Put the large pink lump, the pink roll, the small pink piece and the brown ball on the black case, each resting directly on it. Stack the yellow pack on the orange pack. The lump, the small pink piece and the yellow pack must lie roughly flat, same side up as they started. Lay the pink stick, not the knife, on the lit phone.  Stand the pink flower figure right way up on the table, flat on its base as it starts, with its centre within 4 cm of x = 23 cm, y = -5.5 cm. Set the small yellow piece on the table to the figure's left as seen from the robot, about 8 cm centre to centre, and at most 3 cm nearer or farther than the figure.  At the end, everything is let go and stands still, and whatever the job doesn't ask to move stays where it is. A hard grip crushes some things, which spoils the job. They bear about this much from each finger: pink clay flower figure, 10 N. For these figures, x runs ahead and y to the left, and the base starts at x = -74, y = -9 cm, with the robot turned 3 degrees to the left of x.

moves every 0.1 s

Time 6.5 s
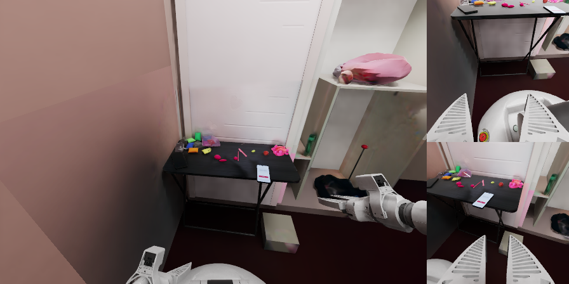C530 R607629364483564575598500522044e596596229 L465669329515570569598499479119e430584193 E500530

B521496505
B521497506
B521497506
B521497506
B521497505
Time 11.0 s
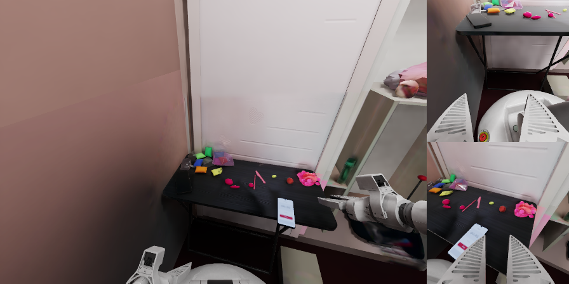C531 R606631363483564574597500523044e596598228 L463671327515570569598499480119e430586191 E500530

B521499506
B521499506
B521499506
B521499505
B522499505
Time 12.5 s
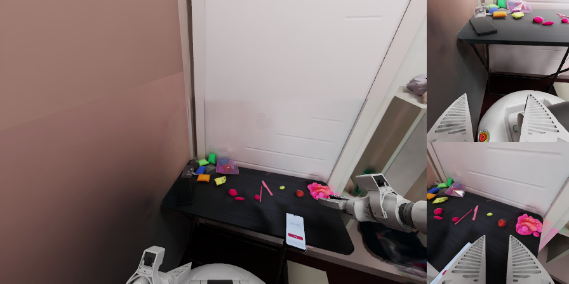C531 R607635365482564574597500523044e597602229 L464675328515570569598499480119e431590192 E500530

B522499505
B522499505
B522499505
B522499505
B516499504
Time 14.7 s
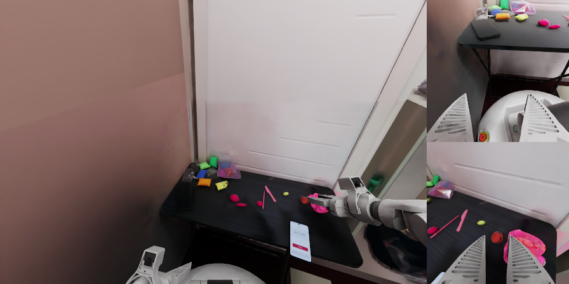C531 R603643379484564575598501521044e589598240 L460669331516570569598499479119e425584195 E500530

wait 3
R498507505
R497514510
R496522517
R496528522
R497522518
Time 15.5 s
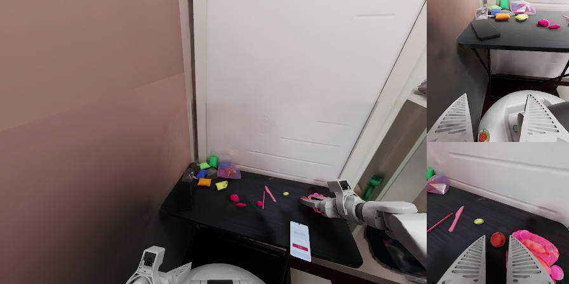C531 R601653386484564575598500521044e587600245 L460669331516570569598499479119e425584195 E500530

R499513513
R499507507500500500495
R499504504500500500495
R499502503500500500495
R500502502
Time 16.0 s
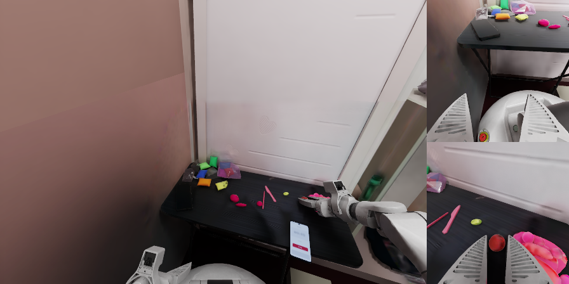C531 R601657389484564575598500521038e586600248 L460669331516570569598499479119e425584195 E500530

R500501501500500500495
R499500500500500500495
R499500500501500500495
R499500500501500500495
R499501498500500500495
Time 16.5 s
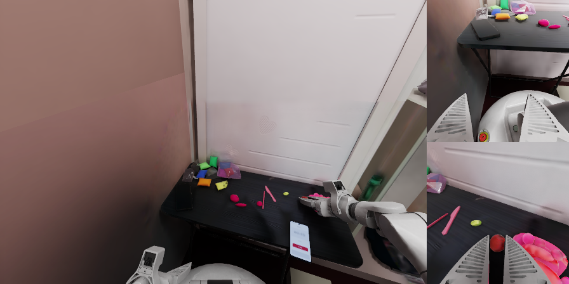C531 R601657389484564575598500521028e586600248 L460669331516570569598499479119e425584195 E500530

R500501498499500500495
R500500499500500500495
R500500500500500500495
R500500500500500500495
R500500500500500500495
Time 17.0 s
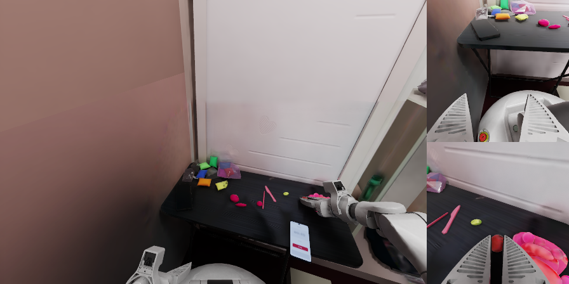C531 R601657389484564575598500521023e586600247 L460669331516570569598499479119e425584195 E500530

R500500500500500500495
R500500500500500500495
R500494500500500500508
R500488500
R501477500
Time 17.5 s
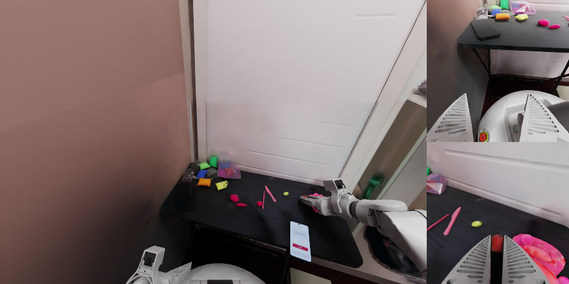C531 R601654389484564575598499521023e586600248 L460669331516570569598499479119e425584195 E500530

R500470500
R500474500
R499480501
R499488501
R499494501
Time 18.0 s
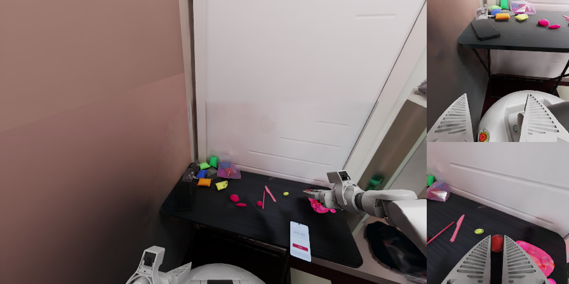C531 R601645389484564575598499521023e589599248 L460669331516570569598499479119e425584195 E500530

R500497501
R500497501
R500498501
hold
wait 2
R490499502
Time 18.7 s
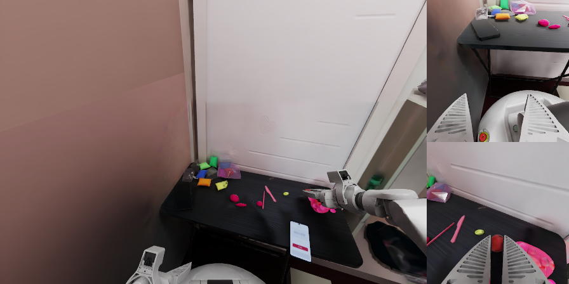C531 R601644389484564575598500521023e588599249 L460669331516570569598499479119e425584195 E500530

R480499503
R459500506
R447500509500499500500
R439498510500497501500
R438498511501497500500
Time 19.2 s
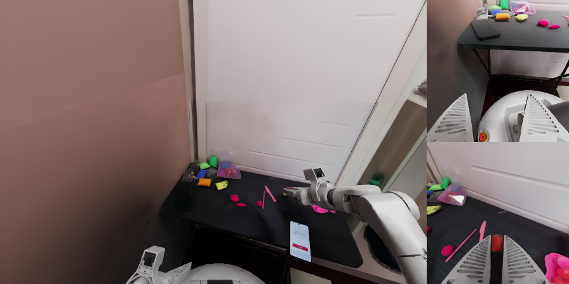C531 R577645392482564574597500524023e579602252 L460669331516570569598499479119e425584195 E500530

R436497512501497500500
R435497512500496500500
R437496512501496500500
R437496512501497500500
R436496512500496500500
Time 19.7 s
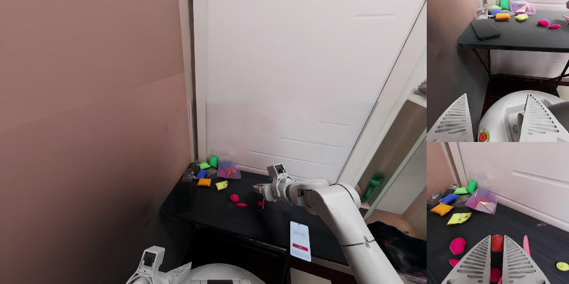C531 R543645397476564573595500531023e565604257 L460669331516570569598499479119e425584195 E500530

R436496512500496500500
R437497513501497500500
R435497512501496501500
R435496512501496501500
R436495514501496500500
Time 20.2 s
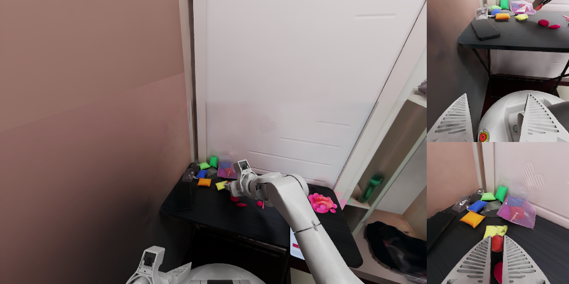C531 R510645402471565570593500538023e550602265 L460669331516570569598499479119e425584195 E500530

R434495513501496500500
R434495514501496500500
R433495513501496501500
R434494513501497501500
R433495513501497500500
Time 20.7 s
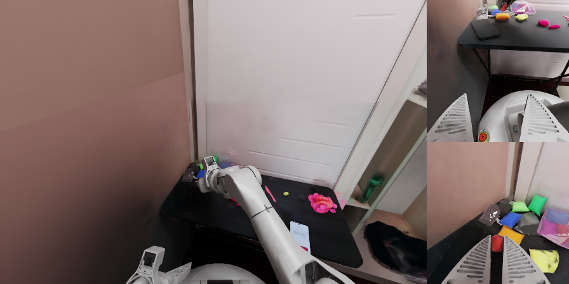C531 R478645407466565568590501544023e534595274 L460669331516570569598499479119e425584195 E500530

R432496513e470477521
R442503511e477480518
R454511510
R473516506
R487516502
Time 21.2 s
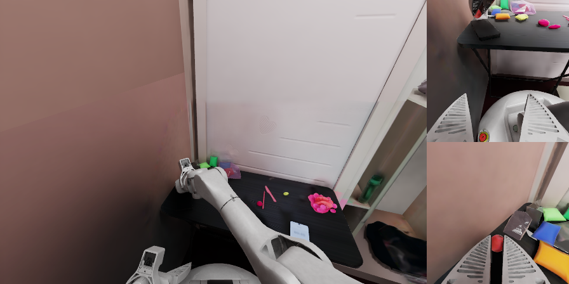C531 R456651411466565568589500545023e524587281 L460669331516570569598499479119e425584195 E500530

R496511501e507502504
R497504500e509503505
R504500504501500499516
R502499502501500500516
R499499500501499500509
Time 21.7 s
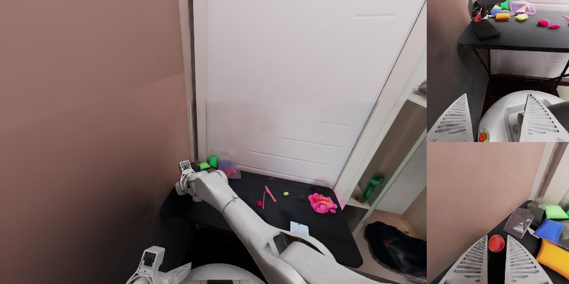C531 R456653411465564568589500545036e526588282 L460669331516570569598499479119e425584195 E500530

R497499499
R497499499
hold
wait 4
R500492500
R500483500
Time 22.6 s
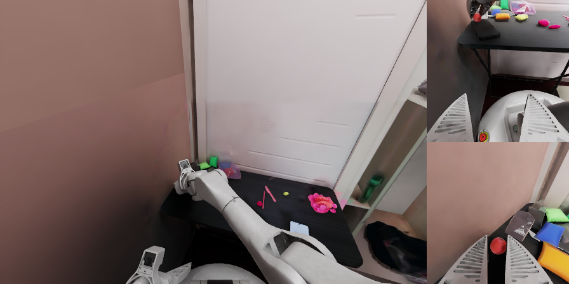C531 R455651411464564569589500546037e527588282 L460669331516570569598499479119e425584195 E500530

R511478498499501500535
R522475498499501500535
R540483497499504499518e521512497
R553492495498507499500e522515493
R564501495497510498500
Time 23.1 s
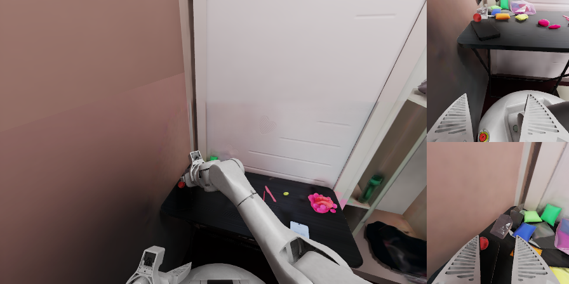C531 R471641410469565570592501540070e533592280 L460669331516570569598499479119e425584195 E500530

R563505493497511498500
R561507491497511498500
R561507491496511499500
R556506491497510499500
R551505492497508499500
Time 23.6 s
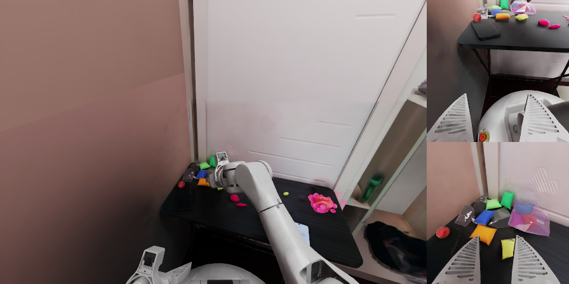C531 R500642408483568571598501522070e538597274 L460669331516570569598499479119e425584195 E500530

R537505494498504499500e517506497
R526504496e518506499
R518503499
R508502499
R503502499
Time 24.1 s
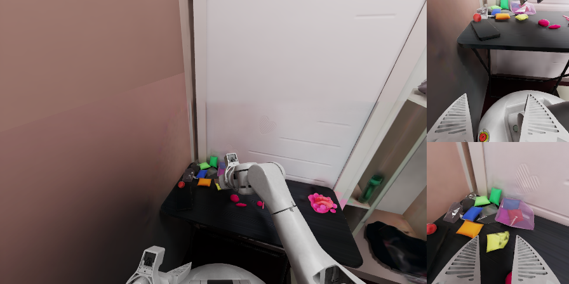C531 R509643406485569571598500520070e542599273 L460669331516570569598499479119e425584195 E500530

R503502499
R503502499
R503502499
R502501499
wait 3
R499507505
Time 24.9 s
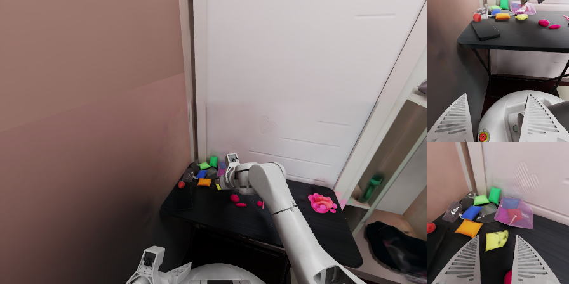C531 R509644406485569571598500520070e542599273 L460669331516570569598499479119e425584195 E500530

R497515510500501500500
R495522518
R494527523
R497521519
R499512514
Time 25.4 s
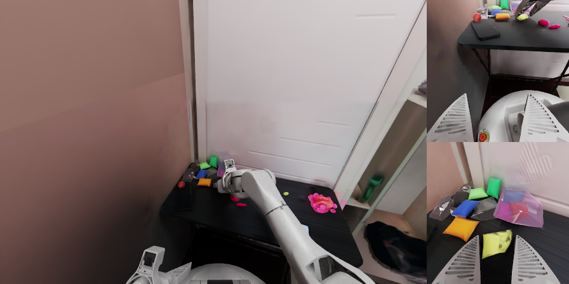C531 R507656413486570570598501519070e543597276 L460669331516570569598499479119e425584195 E500530

R499505510
R499502507
R499500505
R499499504
R499498503501500499495
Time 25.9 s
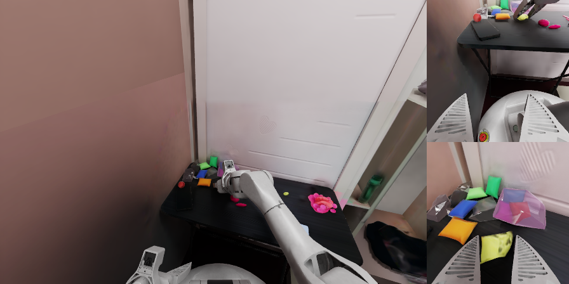C531 R507658415486569571598501519070e543597278 L460669331516570569598499479119e425584195 E500530

R499498502500500499495
R499498502500500500495
R499498502501500500495
R499499501501500500495
R500500500500500499495
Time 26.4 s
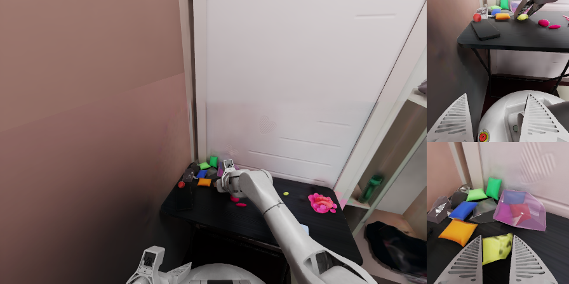C531 R507657416486569571598501519059e542596278 L460669331516570569598499479119e425584195 E500530

R501501500500500499495
R500500500500500500495
R500499500500500500495
R500499500500500500495
R500499501500500500495
